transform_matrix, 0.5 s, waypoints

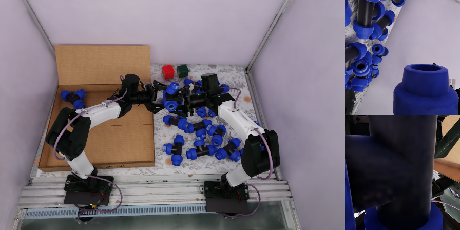R 282 -24 261, -8 96 -28, -38 -29 -88, 54. L 359 -4 207, 31 -90 -30, 47 -13 87, 93. Camera -182 3 989, 50 -5 -87, 3 -100 7
right matrix: 0.920 -0.383 -0.084 0.282 -0.033 -0.289 0.957 -0.024 -0.391 -0.877 -0.278 0.261; gripper: 0.054
left matrix: 0.827 0.468 0.311 0.359 0.411 -0.128 -0.903 -0.004 -0.383 0.875 -0.298 0.207; gripper: 0.093

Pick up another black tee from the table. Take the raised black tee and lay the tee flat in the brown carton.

right matrix: 0.921 -0.382 -0.084 0.282 -0.033 -0.288 0.957 -0.024 -0.389 -0.878 -0.278 0.262; gripper: 0.040
left matrix: 0.837 0.438 0.328 0.370 0.407 -0.097 -0.908 -0.016 -0.366 0.894 -0.259 0.221
